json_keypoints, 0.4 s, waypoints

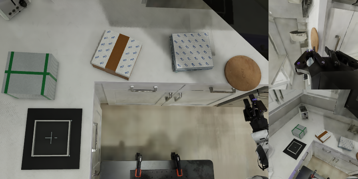R 486 -425 10, 97 9 -24, -24 0 -97, 46. Camera 299 193 990, 23 -7 -97, -2 -100 6
{"arm": {"points": [369.4, -435.2, 38.0, 493.4, -425.0, 41.5, 477.7, -424.9, -22.4]}}

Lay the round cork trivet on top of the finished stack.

{"arm": {"points": [417.8, -436.6, 28.8, 541.3, -427.0, 41.2, 530.1, -427.8, -24.2]}}
